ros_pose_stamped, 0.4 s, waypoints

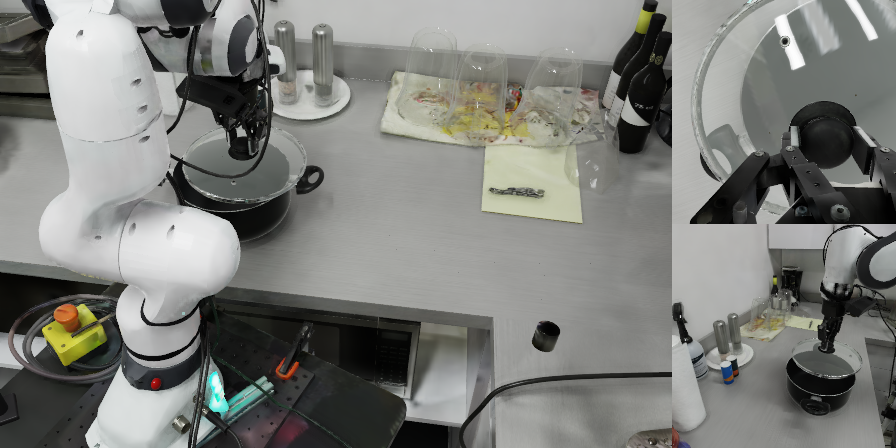R 446 174 189, -1 2 -100, 5 100 2, 45. Camera -427 -522 1027, 63 35 -69, 49 -87 0
pose: {position: {x: 0.4463, y: 0.1740, z: 0.1891}, orientation: {x: -0.024, y: -1.000, z: -0.010, w: 0.006}}
gripper: {position: 0.0449}

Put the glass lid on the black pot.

pose: {position: {x: 0.4447, y: 0.2123, z: 0.1848}, orientation: {x: -0.035, y: -0.999, z: 0.001, w: -0.001}}
gripper: {position: 0.0055}
